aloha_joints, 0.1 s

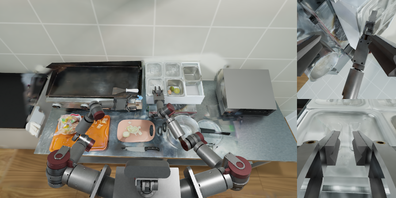R joints 161 -108 -84 -27 -51 37 46, 737 -66 293, 94 6 -35, 6 -100 0, 19. L joints 33 81 -65 -89 -45 75 -113, 549 96 348, 43 -71 -56, 64 -20 74, 69. Camera -109 -4 1399, 55 1 -83, 3 -100 1
[0.583, 1.421, -1.130, -1.546, -0.784, 1.316, -1.969, 0.84, 2.809, -1.879, -1.459, -0.480, -0.886, 0.651, 0.801, 0.23]

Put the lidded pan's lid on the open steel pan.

[0.583, 1.421, -1.130, -1.546, -0.784, 1.316, -1.969, 0.84, 2.810, -1.879, -1.480, -0.462, -0.912, 0.645, 0.848, 0.22]
